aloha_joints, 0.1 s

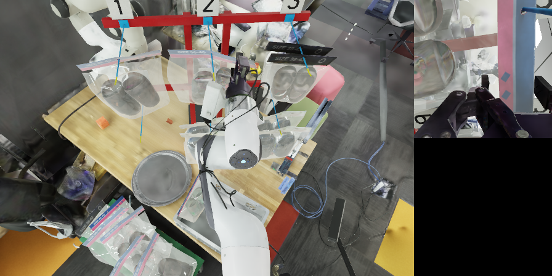R joints -122 -14 108 -87 10 179 100, 769 -89 850, 98 -22 -4, 0 -16 99, 57. Camera 190 140 1439, 49 -12 -86, -22 -98 1
[-2.135, -0.241, 1.890, -1.519, 0.175, 3.127, 1.753, 0.65]

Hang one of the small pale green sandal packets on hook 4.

[-1.988, -0.224, 1.752, -1.567, 0.153, 3.137, 1.768, 0.64]
